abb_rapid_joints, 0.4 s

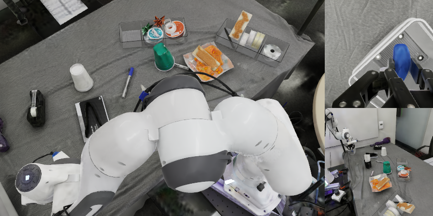R joints 60 37 -3 -108 3 146 -49, 340 534 57, 1 0 -100, -98 -22 -1, 26. Camera 14 371 1055, 35 -29 -89, -65 -76 -1
MoveAbsJ [60.1,37.5,-2.6,-108.0,2.7,145.8,-48.7], vmax, fine, tool0;
g_MoveTo 26.1;

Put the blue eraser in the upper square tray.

MoveAbsJ [60.1,37.5,-2.5,-108.0,2.9,145.8,-48.7], vmax, fine, tool0;
g_MoveTo 4.0;
